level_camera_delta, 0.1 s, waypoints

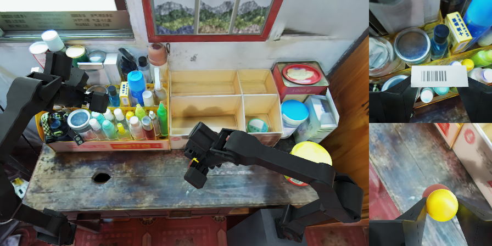R 51 695 286, -35 91 21, 50 0 87, 31. L -314 579 464, 13 82 56, 97 1 -25, 44. Camera 860, 1 84 54, 100 -1 0

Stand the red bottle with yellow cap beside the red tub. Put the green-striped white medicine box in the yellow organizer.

R500501500500501500493 L464494546500488500494
